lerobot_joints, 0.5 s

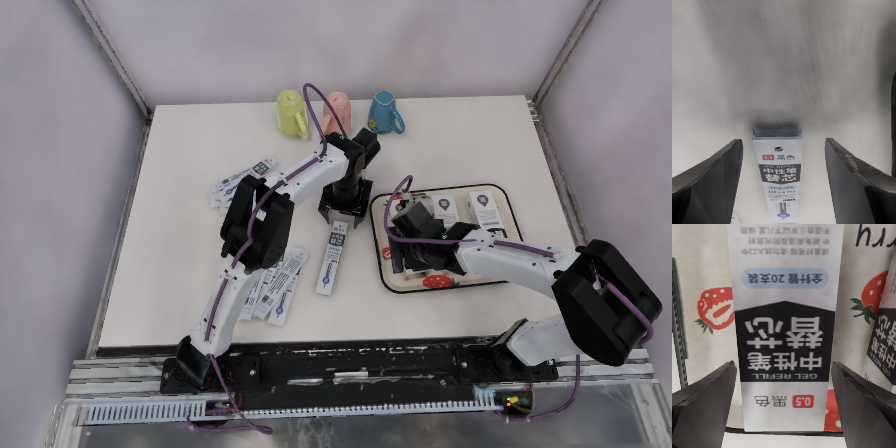R joints 40 85 41 -22 16 30, 235 -139 36, 47 5 -88, 13 -99 1, 73. L joints -38 139 117 -64 -2 -23, 350 19 25, 6 -2 -100, -26 -97 0, 59. Camera -115 39 907, 46 0 -89, -3 -100 -1
{"right_j1.pos": 40.1, "right_j2.pos": 84.8, "right_j3.pos": 40.9, "right_j4.pos": -21.5, "right_j5.pos": 15.9, "right_j6.pos": 29.6, "right_grip.pos": 88, "left_j1.pos": -38.2, "left_j2.pos": 138.5, "left_j3.pos": 116.5, "left_j4.pos": -64.2, "left_j5.pos": -2.1, "left_j6.pos": -23.1, "left_grip.pos": 72}

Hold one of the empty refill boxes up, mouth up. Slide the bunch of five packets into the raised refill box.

{"right_j1.pos": 40.1, "right_j2.pos": 84.8, "right_j3.pos": 40.9, "right_j4.pos": -21.5, "right_j5.pos": 15.9, "right_j6.pos": 29.6, "right_grip.pos": 88, "left_j1.pos": -38.1, "left_j2.pos": 139.1, "left_j3.pos": 114.1, "left_j4.pos": -62.6, "left_j5.pos": -1.9, "left_j6.pos": -23.0, "left_grip.pos": 72}
